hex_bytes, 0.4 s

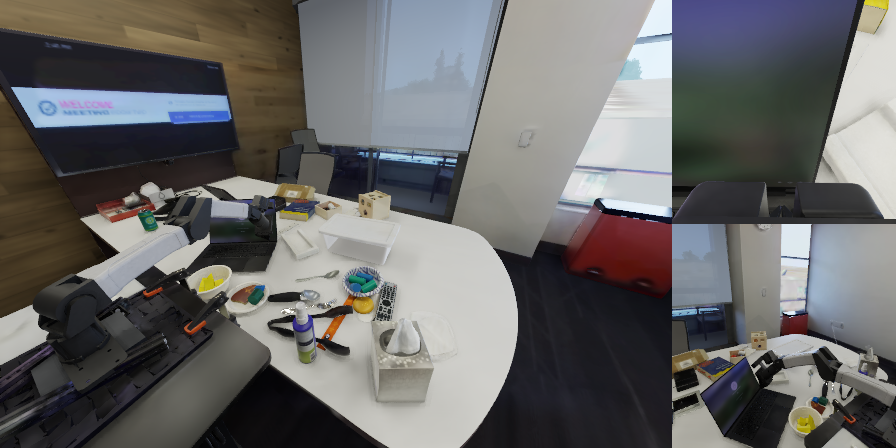R -346 548 914, 0 72 69, 100 0 1, 0. Camera 593, -1 46 89, 100 3 0

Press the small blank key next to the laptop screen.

7F67F5803800800800FFF
